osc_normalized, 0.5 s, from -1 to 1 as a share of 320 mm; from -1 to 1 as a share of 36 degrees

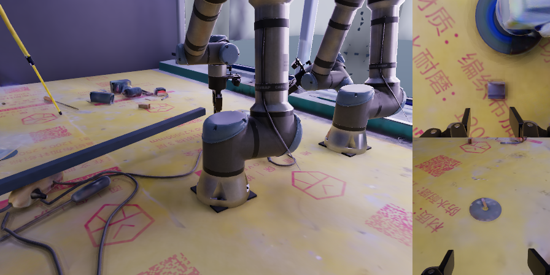R 416 -343 103, 59 52 -62, 66 -75 0, 87. L 418 16 69, -1 0 -100, -87 48 1, 51. Camera -581 729 477, 77 -51 -39, -55 -84 0

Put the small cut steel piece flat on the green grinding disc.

[0.000, 0.000, 0.000, 0.000, 0.000, 0.000, -1.00, -0.002, -0.003, -0.004, 0.003, 0.003, 0.003, -0.16]
